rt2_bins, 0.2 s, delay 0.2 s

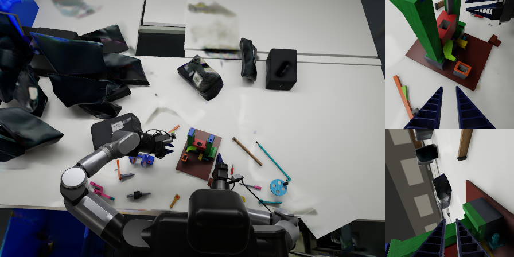R 395 -96 107, 95 -8 -30, -28 19 -94, 18. L 411 142 144, 12 -67 -73, -98 -19 1, 24. Camera 55 48 1298, 38 0 -93, 4 -100 2

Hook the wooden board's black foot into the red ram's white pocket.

0 136 106 116 144 159 117 182 128 128 128 128 128 128 195
